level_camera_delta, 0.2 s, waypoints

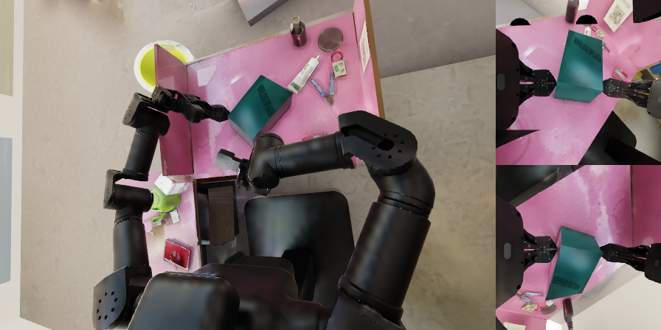R -234 797 108, -14 82 55, 46 -44 77, 0. L -377 797 204, 48 88 1, -49 27 -83, 0. Camera 853, -35 94 1, 94 35 0

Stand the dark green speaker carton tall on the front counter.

R491497506500500501500 L508499494500501499500
